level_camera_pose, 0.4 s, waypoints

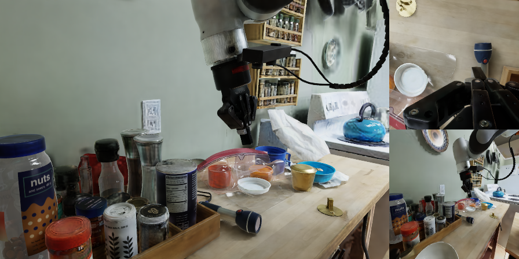R 112 125 525, 26 96 -2, -62 16 -77, 0. Camera 324, 0 20 98, 100 -1 0
R528531381526596498438516423000

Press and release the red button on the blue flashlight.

R520547377530595499439518423000
